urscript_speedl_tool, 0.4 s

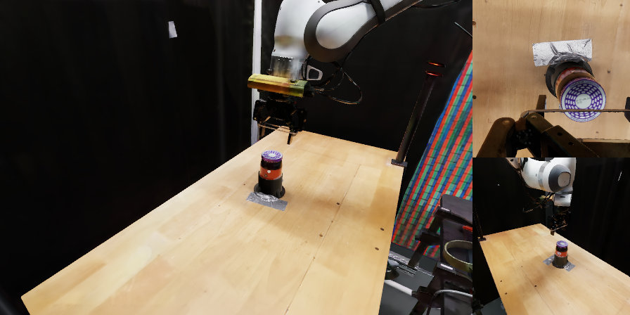R 112 273 610, -8 100 -4, -86 -5 51, 81. Camera 473, 0 48 88, 100 0 0

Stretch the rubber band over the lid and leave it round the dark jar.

speedl(in_tool([-0.011, 0.017, 0.020, 0.03, -0.09, 0.14]), a=5)
rq_move(5)
